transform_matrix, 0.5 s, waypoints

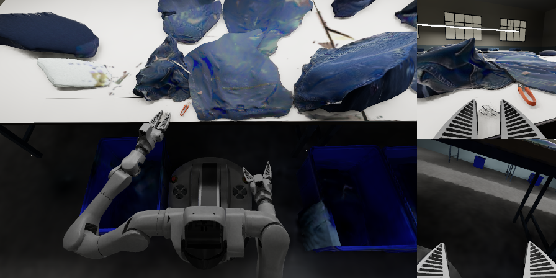R 353 -257 -163, 91 1 -41, 13 -95 27, 119. L 575 226 12, 93 -34 -10, -34 -94 0, 36. Camera -154 -37 990, 51 3 -86, 1 -100 -3
right matrix: 0.388 0.128 0.913 0.353 0.301 -0.954 0.005 -0.257 0.871 0.273 -0.409 -0.163; gripper: 0.119
left matrix: 0.094 -0.342 0.935 0.575 -0.036 -0.940 -0.341 0.226 0.995 -0.002 -0.101 0.012; gripper: 0.036

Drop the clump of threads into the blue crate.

left matrix: 0.098 -0.345 0.934 0.575 -0.036 -0.939 -0.343 0.226 0.995 0.000 -0.104 0.008; gripper: 0.025
